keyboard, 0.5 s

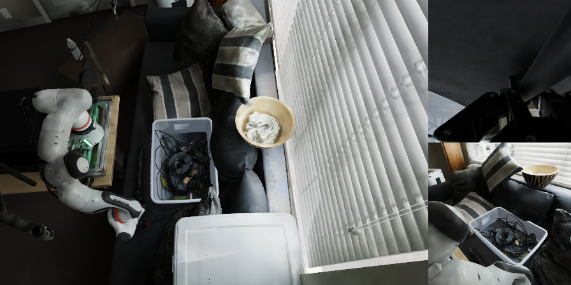R -486 1693 469, -6 63 77, -100 0 -7, 19. Camera 1707, 0 89 45, 100 0 0

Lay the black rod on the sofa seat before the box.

> w1 x19
